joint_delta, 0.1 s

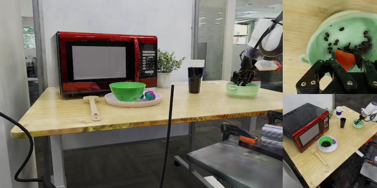R joints -86 39 37 -131 -65 175 10, 450 -324 31, 34 -3 -94, 11 99 1, 47. Camera -178 673 219, 82 -54 -20, -55 -84 0

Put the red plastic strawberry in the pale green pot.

R520500477503482523525514
